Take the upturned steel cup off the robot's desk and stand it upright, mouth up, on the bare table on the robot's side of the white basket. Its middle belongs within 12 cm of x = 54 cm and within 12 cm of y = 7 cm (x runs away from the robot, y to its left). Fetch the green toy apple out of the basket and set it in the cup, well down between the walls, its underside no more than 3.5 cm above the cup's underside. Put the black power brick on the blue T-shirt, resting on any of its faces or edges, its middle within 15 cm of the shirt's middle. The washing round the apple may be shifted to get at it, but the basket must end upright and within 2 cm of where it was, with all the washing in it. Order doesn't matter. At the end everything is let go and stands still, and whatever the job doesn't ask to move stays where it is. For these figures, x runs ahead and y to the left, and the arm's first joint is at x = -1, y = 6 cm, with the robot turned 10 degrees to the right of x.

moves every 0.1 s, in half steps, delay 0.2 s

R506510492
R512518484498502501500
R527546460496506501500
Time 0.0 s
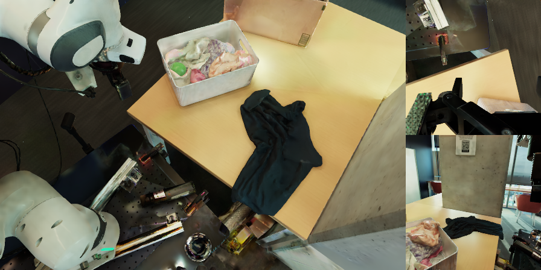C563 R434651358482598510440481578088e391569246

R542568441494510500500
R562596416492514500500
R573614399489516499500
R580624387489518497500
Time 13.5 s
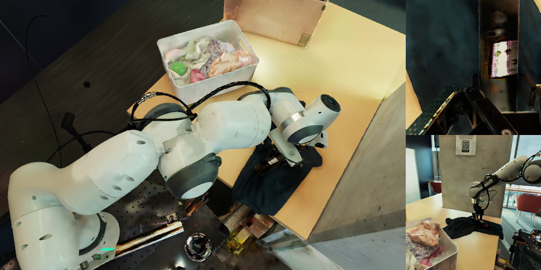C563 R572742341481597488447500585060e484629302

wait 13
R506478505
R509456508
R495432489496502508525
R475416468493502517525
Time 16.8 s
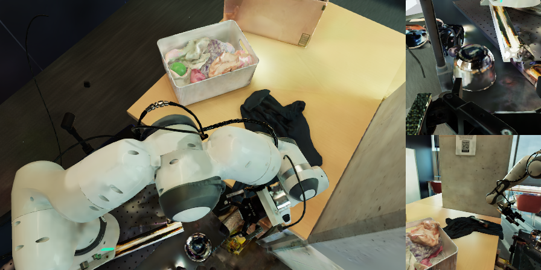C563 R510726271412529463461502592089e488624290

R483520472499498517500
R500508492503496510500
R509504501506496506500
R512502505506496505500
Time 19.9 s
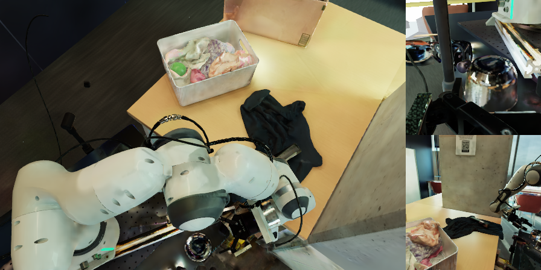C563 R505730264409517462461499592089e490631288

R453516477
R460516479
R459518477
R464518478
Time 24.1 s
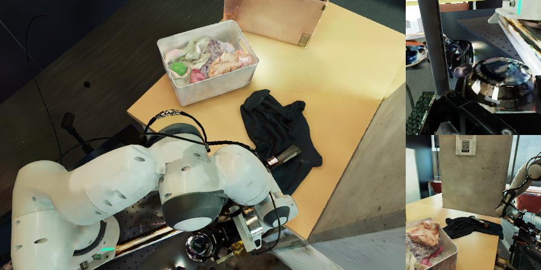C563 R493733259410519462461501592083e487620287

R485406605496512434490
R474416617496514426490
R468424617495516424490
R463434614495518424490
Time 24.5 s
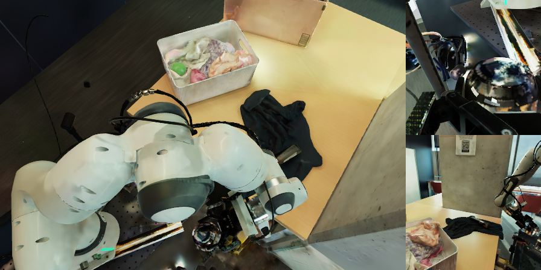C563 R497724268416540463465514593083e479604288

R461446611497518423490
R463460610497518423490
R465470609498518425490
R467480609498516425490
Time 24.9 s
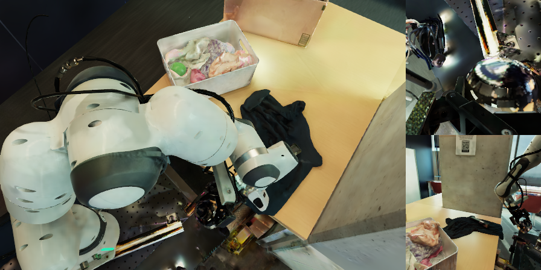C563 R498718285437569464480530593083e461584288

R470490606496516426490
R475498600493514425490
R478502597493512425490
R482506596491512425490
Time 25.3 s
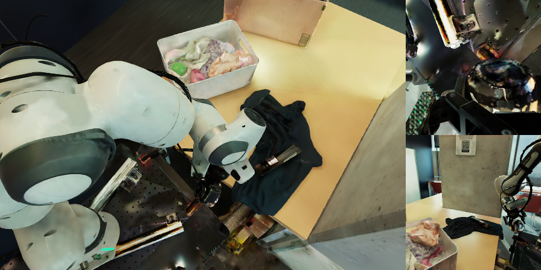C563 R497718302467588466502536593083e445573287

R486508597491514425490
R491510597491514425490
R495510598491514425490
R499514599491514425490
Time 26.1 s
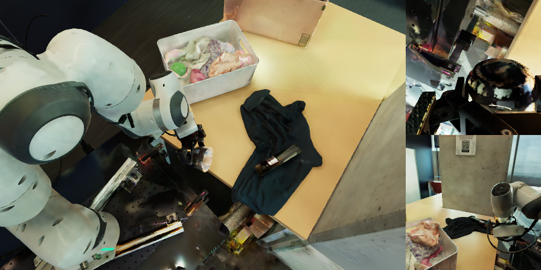C563 R494723333534586461540524588083e434573298

R531520614482516416490
R532532601482514424490
R531542591485512431490
R530562562487508452490
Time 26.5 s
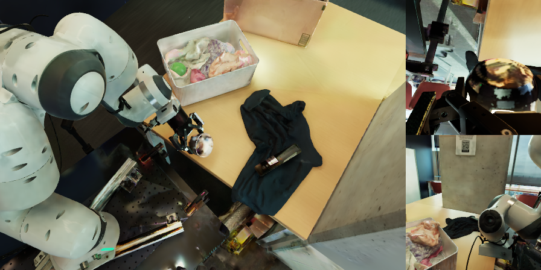C563 R494726348559566454554510584083e432583316

R531574539488506468490
R531566520490504480490e478598572
R530552509491502486490e475578554
R524530509492502488490
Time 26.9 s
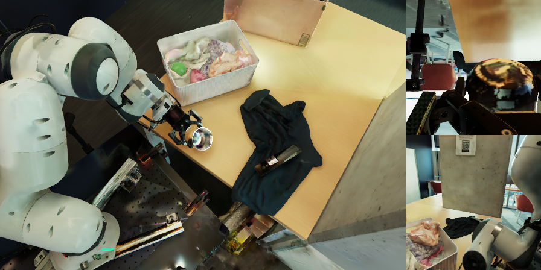C563 R494737356569552450559501581083e429599332

R514518510493502492490
R507506508494502495490
R506500506494504495490
R508496504495504497490e463518516
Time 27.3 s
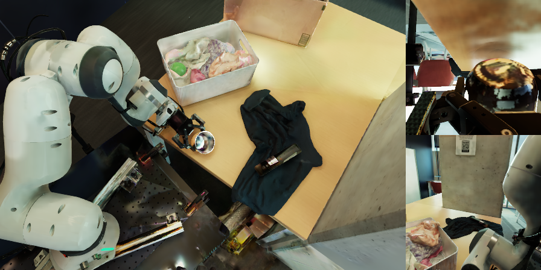C563 R497745357572548449558499582083e427608338

R507494502495504497490e459518515
R505496503494502495514
R503498503491500499505
R503502503491502499505
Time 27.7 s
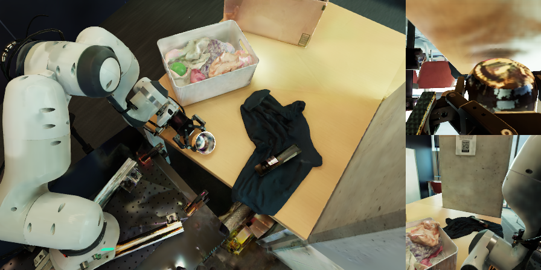C563 R497746357572548449559498581083e425609339

R503504503491502499500e467526516
R504504505494502500500e461526516
R500504508491502499500
R499500511491500499500
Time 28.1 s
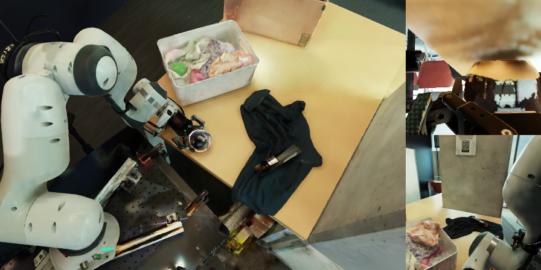C563 R497748357571548449559498581088e422611340

R497496511491500499500
R500494508492500500500
R504490505492502500500e473514508
R506490505492502500500e475512506
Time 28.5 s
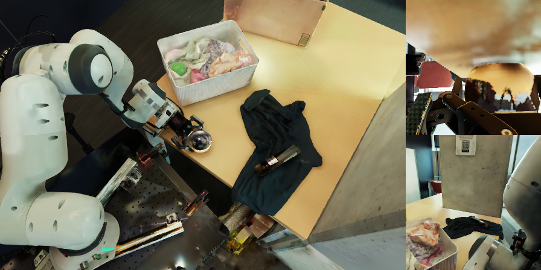C563 R496749358572547449559497581088e420613341

R506490505492502500500
R504490505492500500500
R503490503492500500500
R505492503492500500500
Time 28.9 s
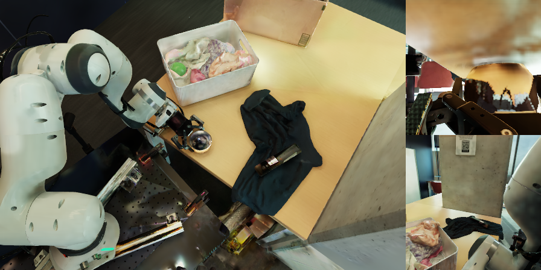C563 R496749358572547449559498581088e418613342

R503494501
R502496499
R501496497
R501494497
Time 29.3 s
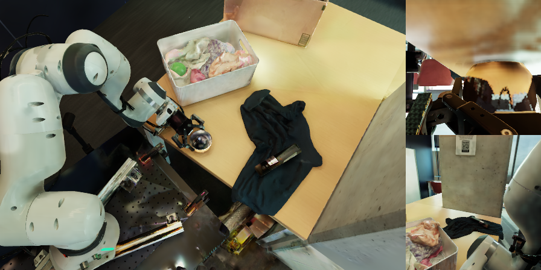C563 R496748359571547448559500581088e417614342

R501494497
R499496498
hold
hold
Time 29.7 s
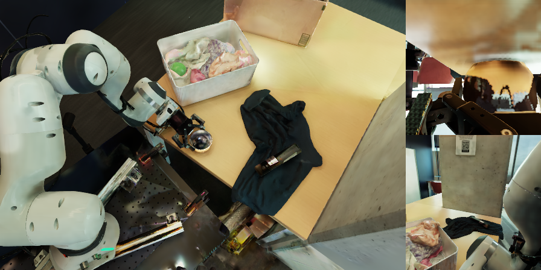C563 R496748359572546447559501581088e416615342

hold
R491498505
R484498509
R469490520
R455484531501498502500e463490497
R447446538501490510500e457448478
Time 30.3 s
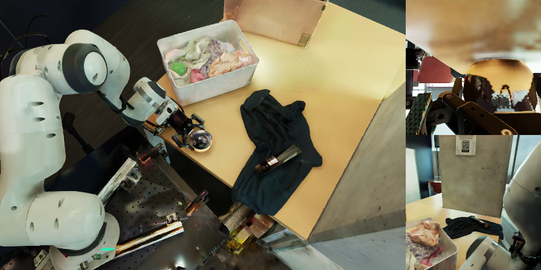C563 R495747360572545447559501581088e415614342

R446408540501482516500
R447376538500470527500
R447356525500464540500
R449350518501454550500
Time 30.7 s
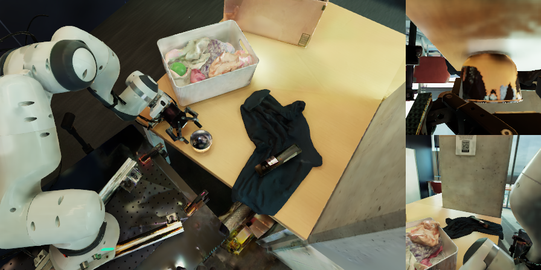C563 R489742367573547451554503584088e411610340

R450350516501446556500
R448354514502440560500
R446360515502438560500
R448380533504438560500
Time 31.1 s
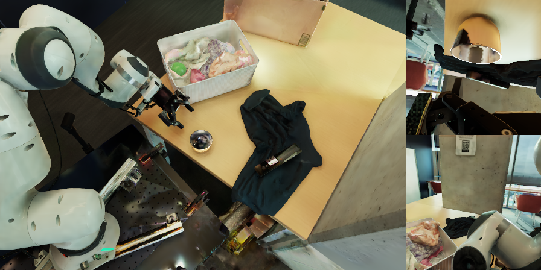C563 R483722374570561463535515592088e411590327

R452398553503438558500
R457434589503440558500
R462464619503442556500
R471488649502444554500
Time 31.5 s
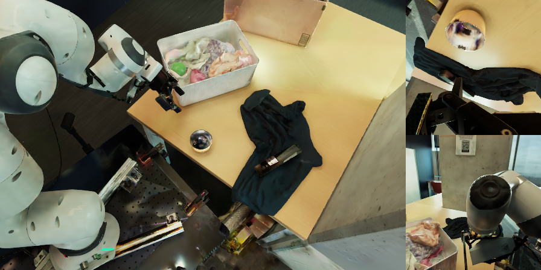C563 R476703383556581483497522598088e417575308

R481502674501444550500
R491512691500444548500
R496520702502444546500
R499526706502446546500
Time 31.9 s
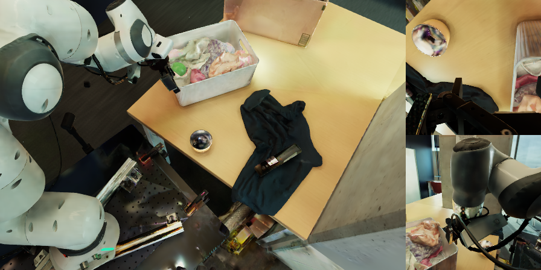C563 R470699404533594495464517592088e421577309

R503526704498446547500
R503530696498446547500
R504532685498450547500
R509528644501464535500
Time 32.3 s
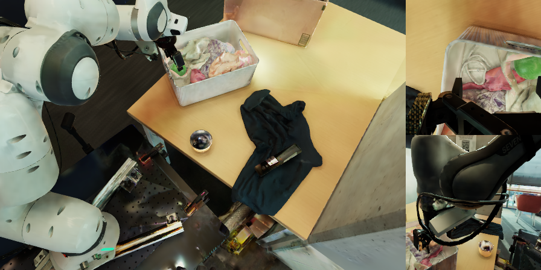C563 R467701430509600501437505577088e429590323

R516526625503472530500
R518518610506474525500
R518512576503484518500
R521510552504492511500
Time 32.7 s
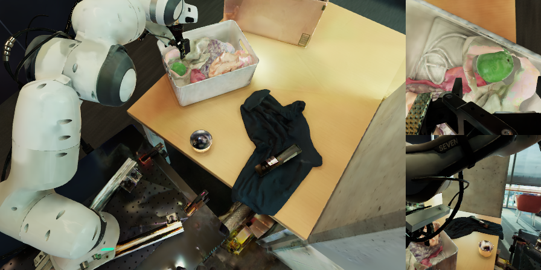C563 R466706445493600499424495565088e436606334

R523508533504500505500
R519500521
R519496515
R518492509
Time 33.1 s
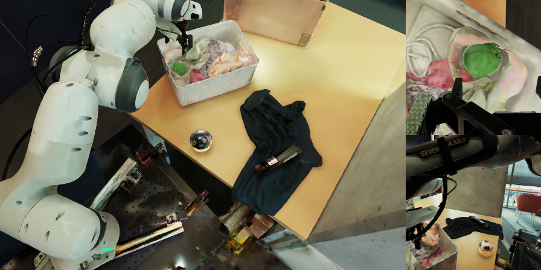C563 R466708451487599498420490560088e439618339

R516494505
R513498502
R506502500
R500504500
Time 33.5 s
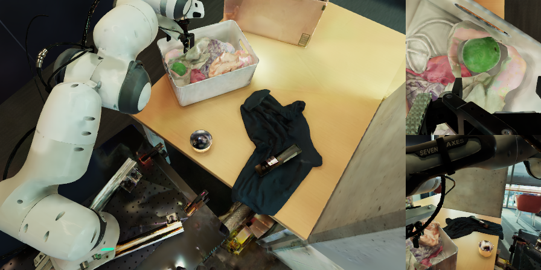C563 R468707453486599500421489560088e440621340

R497504499
hold
hold
hold
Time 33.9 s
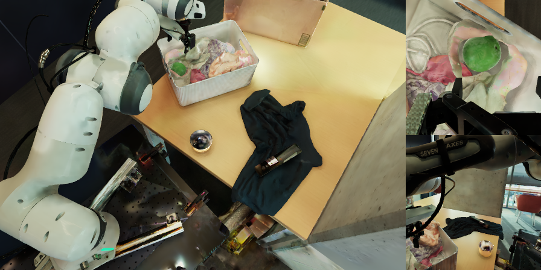C563 R468707453485599500421488561088e440621340

hold
R499510498499496498480
R495520497500490500480
R488550495501478502483
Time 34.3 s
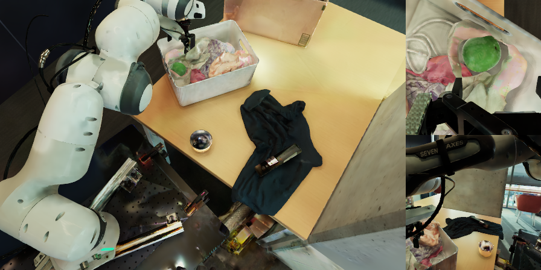C563 R468707453485599500422488561085e440622340

R484576495502468506492
R490566495504472505500
R496570499504476505500
R501568504505478503500
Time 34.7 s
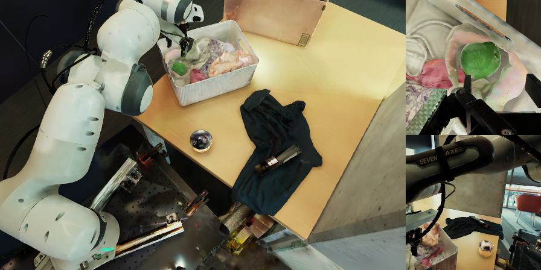C563 R465713452484599498417488555068e440624340

R504568507507482502500
R505568511506488500500
R508562512506492500500
R511556513506494500500
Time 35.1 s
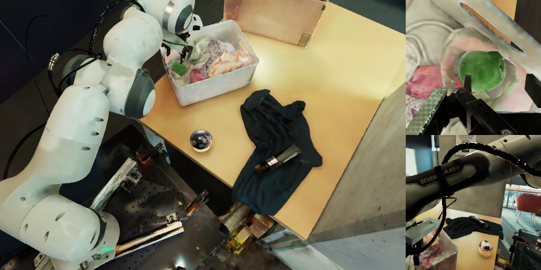C563 R464724450482598496413486548068e441629342

R511548513506494500500
R511544513508494500500
R511538513508494498500
R511534513506494498500
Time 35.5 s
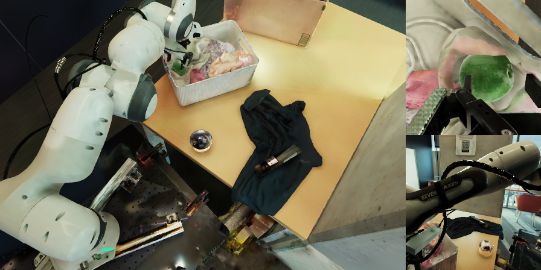C563 R463731450481598495413486547068e441634342

R512528511506494498500
R511528509506494500500
R506532506504494501508
R504534505504496501508
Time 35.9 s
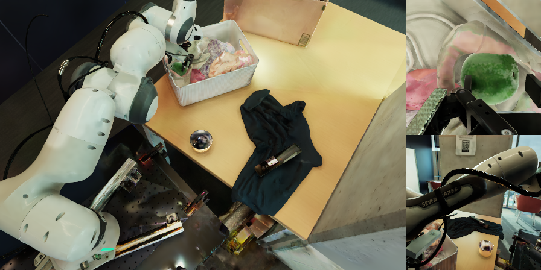C563 R465734451482598496413486547068e441636343

R504532505504496501506
R507524508506496500500
R509516510506496500513
R513512507506494500513
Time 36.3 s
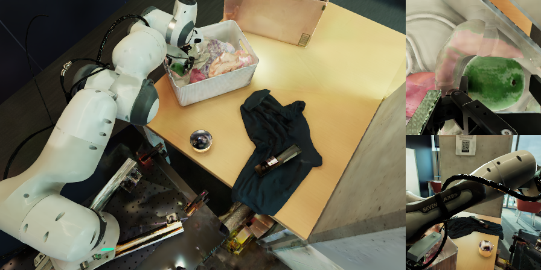C563 R465738450482598496413486547076e442639343

R513514507506494500510
R513514507506494500500
R509516508506496500500
R507520510506496500500
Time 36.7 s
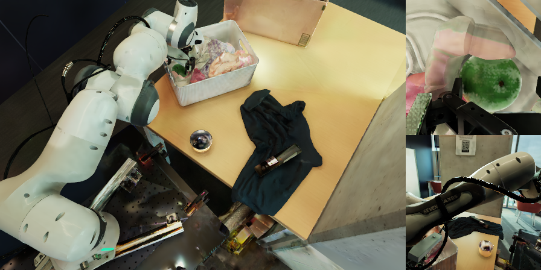C563 R465739450482598496413486547089e442639343

R505522511506496500500
R505524511506496500500
R505520511506496498500
R505516511506496498500
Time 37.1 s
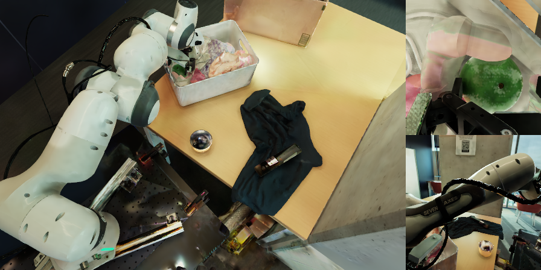C563 R465741450481598496413485547089e442640343

R505512511506496498500
R505510511506496498500
R505510511506496498500
R507508508504496499500
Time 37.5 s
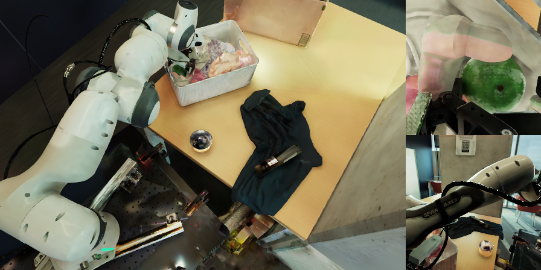C563 R465742450481598496413485547089e442641343

R506506505
R505504503
R504504501
R503502501
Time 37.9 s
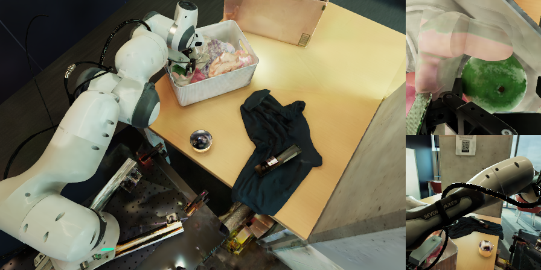C563 R465742451482598498412485545089e442642343

R502502499
hold
hold
hold
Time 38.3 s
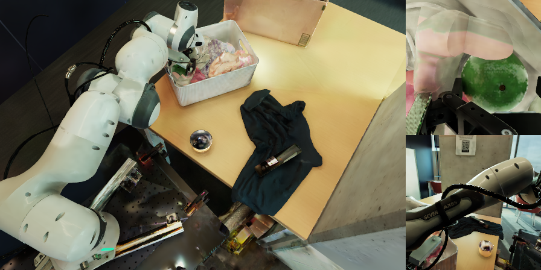C563 R466743452482598498412485545089e442643343

hold
R505504494498510501500
R508508493496520501500
R510510493496526499500
R508514491494526500500
R503518489494526500500
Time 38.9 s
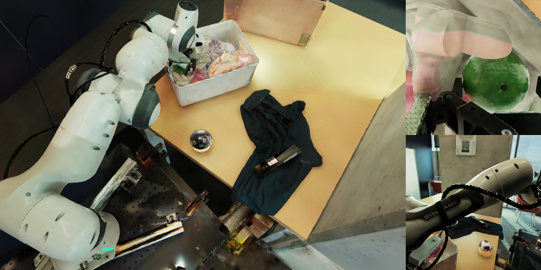C563 R466743452482598498414485549089e442643343

R502520487492524500500
R500520487492522500500
R500518487494518502500
R500516485494514502500
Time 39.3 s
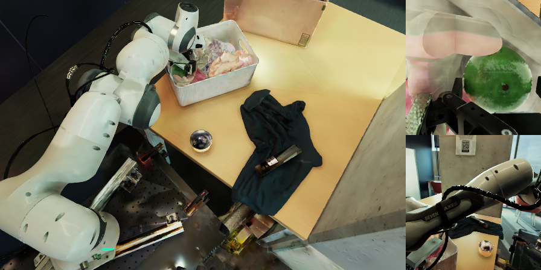C563 R467744452482598499418486556089e442643343

R500516485494510502460
R500516485494510502460
R498516486494508502460
R493516485494508502460
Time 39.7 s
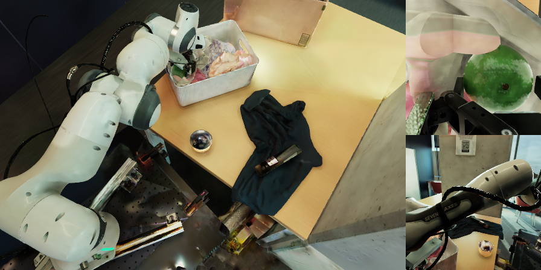C563 R467744452483598499420486558076e442644343

R491518486494506502460
R491518486494506502460
R493518485494506502460
R493518485494506502490
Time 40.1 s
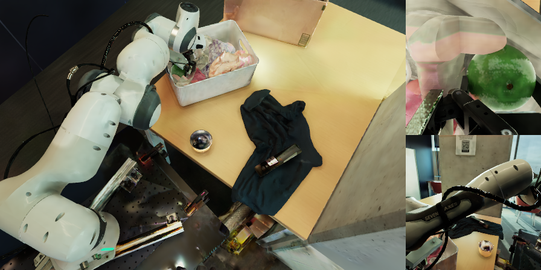C563 R467744452483598499420486559074e442644343

R491518486494506502490
R493518485494506502490
R493518485494506502490
R491518486494506502490
R493518485494506502490
R491518486494506502490
R491518486494506502490
R491518486494506502490
R493518485494506502490
R493518485494506502490
R491518486494506502490
R497504490496504501490
R501490497498502501490
R509468503500502500490
R516444510502500499490
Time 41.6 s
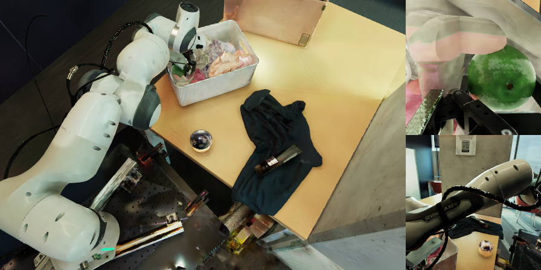C563 R467743452483598499420486559073e442644343

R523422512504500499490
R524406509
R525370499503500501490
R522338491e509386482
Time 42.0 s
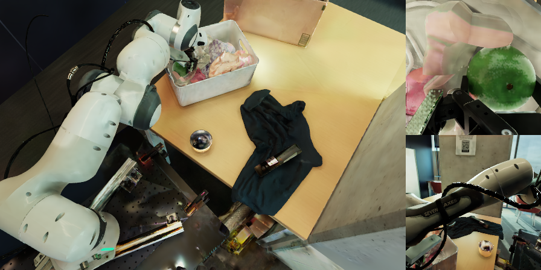C563 R470739454484599502420486558073e443643343

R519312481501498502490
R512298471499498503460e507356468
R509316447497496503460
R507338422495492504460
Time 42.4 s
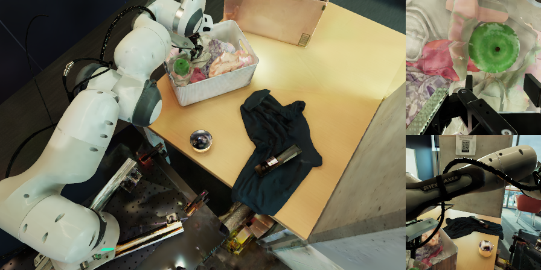C563 R477720458486599507420485558061e444635341

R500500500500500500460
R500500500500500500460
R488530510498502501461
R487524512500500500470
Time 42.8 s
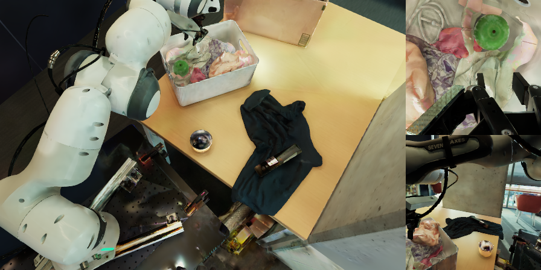C563 R482701455488599509419485556030e446623338

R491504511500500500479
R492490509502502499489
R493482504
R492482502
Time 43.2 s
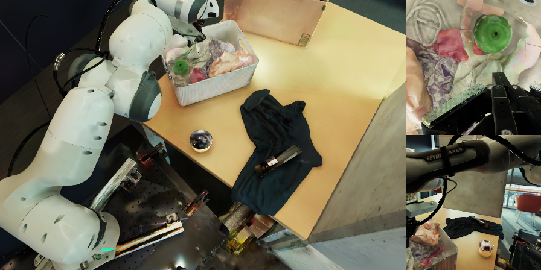C563 R481706457487599509419484556000e446626339

R491484499
R492488496
R494492495
R496496493
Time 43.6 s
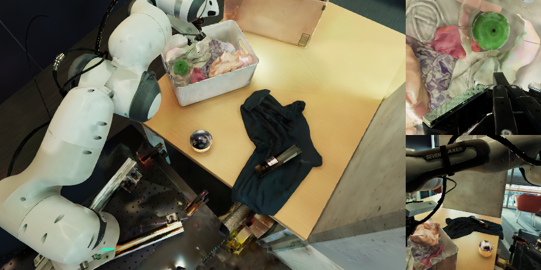C563 R481705458488599510419484556000e445626339

R497498490
R497502490
R495502491
R496502493
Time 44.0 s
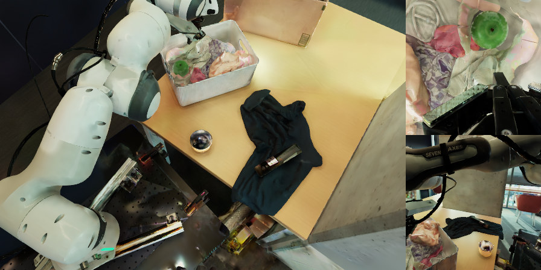C563 R481703458489599511419485556000e445625339

R497500497
hold
hold
hold
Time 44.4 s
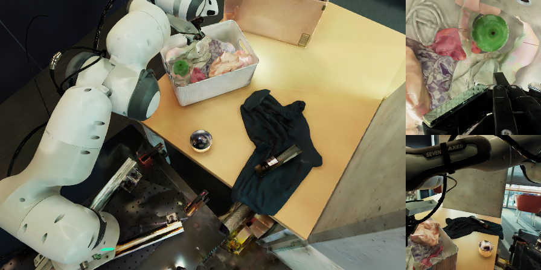C563 R480704457488599510419485557000e445624339

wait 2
R494506500497498499540
R489510499496500499540
R473526494491500497540
R461540489486500496540
